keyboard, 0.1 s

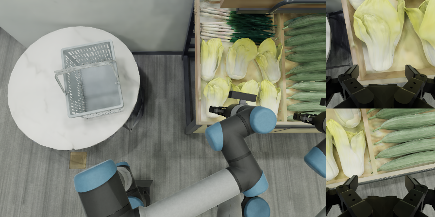R 566 796 156, 13 94 33, 98 -7 -19, 85. L 252 850 196, -12 94 31, 98 16 -12, 85. Camera 1197, 0 97 23, 100 0 0

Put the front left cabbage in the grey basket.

L> a2 f17 w6 e1 j1
